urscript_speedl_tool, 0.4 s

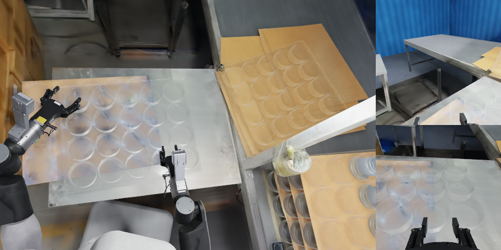R 148 941 243, -13 46 88, 99 -1 15, 43. L -212 800 365, 42 25 87, 90 1 -44, 70. Camera 1087, 21 92 34, 97 -23 0

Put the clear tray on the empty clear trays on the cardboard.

speedl(in_tool([-0.070, -0.082, 0.000, 0.06, -0.08, -0.04]), a=5) # right
rq_move(107) # right
speedl(in_tool([0.000, 0.000, 0.000, 0.00, 0.00, 0.00]), a=5) # left
rq_move(0) # left
